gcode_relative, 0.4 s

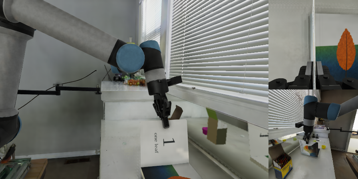R 602 10 170, 15 -24 -96, -5 -97 24, 3. Camera 347 -496 354, 26 96 -12, 97 -26 2

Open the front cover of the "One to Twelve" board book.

G91 G1 X-11.3 Y1.9 Z-3.1 A-3.4 B0.2 C2.8 S0.4
